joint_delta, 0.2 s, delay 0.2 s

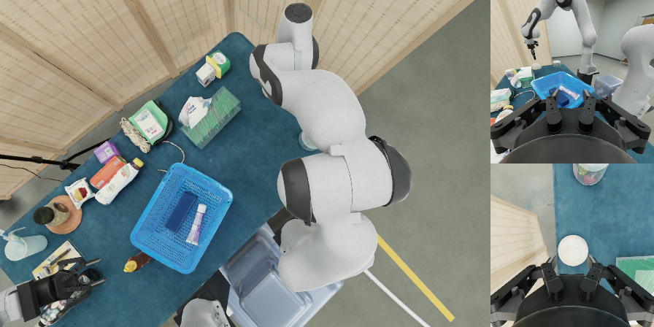R joints -21 26 -11 -107 4 132 96, 538 -580 130, -3 -1 -100, -9 100 -1, 66. L joints 36 14 -2 -121 -35 73 108, 367 307 254, -32 -89 -34, -94 34 1, 50. Camera 288 -201 1016, 8 -6 -99, -62 -79 0

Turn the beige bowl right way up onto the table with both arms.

R499509502508522509481499 L501500500500500500500501
